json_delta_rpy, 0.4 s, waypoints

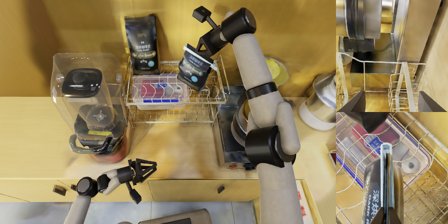R 641 -141 451, 43 42 -80, 61 -79 -8, 3. L 355 74 161, 13 -99 -9, -9 8 -99, 39. Base. Camera 115 68 916, 53 -10 -84, -18 -98 1

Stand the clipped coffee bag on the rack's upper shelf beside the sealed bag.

{"right": {"position": {"x": 5.6, "y": 2.9, "z": -5.5}, "rotation": {"roll": 0.2, "pitch": 0.3, "yaw": 0.6}, "grip": 0.00}, "left": {"position": {"x": -0.2, "y": -0.2, "z": 0.0}, "rotation": {"roll": 0.0, "pitch": 0.0, "yaw": -0.1}, "grip": 0.45}}
